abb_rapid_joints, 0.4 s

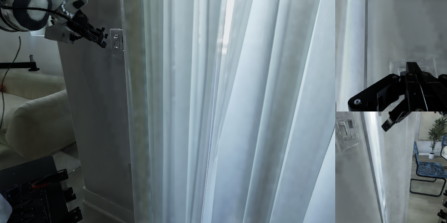R joints 14 -31 20 -155 11 175 5, 461 274 425, 69 31 -65, -35 93 8, 0. Camera 180 -580 500, 52 76 -39, 82 -57 -1
MoveAbsJ [13.9,-31.0,19.8,-155.4,11.3,175.4,5.4], vmax, fine, tool0;
g_MoveTo 0.0;

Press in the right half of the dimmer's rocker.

MoveAbsJ [14.4,-24.8,20.1,-153.3,10.3,184.7,2.0], vmax, fine, tool0;
g_MoveTo 0.4;
